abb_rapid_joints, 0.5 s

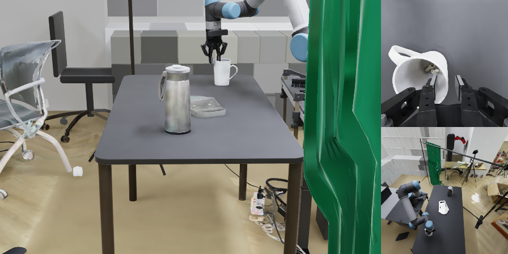R joints -226 -60 101 -130 -93 -158, 501 -354 125, -6 -2 -100, 93 36 -6, 28. Camera 418 2327 614, 7 -95 -30, -100 -8 1
MoveAbsJ [-226.5,-59.6,101.3,-130.5,-93.3,-157.7], vmax, fine, tool0;
g_MoveTo 27.9;

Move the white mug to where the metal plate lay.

MoveAbsJ [-226.5,-58.5,102.0,-132.2,-93.3,-157.7], vmax, fine, tool0;
g_MoveTo 0.1;
